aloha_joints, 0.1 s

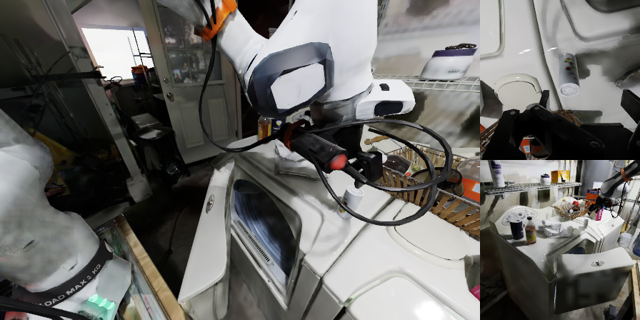R joints -13 2 -23 -132 10 157 -16, 500 -354 151, 36 -18 -92, 45 89 0, 84. Camera 117 -384 389, 62 58 -52, 67 -74 -4
[-0.222, 0.030, -0.400, -2.299, 0.179, 2.737, -0.275, 1.00]

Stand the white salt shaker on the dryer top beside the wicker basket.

[-0.231, 0.092, -0.397, -2.263, 0.250, 2.785, -0.324, 1.00]
